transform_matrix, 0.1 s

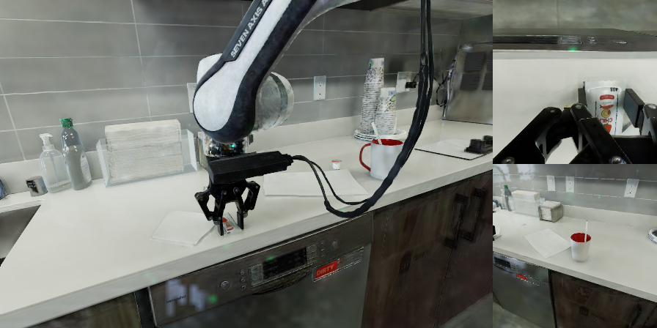R 519 246 11, 0 0 -100, -1 100 0, 42. Camera 42 398 314, 88 -36 -31, -40 -92 -5
matrix: -1.000 -0.015 -0.004 0.519 -0.015 1.000 0.003 0.246 0.004 0.003 -1.000 0.011; gripper: 0.042

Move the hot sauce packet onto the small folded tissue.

matrix: -1.000 -0.017 -0.005 0.516 -0.017 1.000 0.003 0.245 0.005 0.003 -1.000 0.013; gripper: 0.001
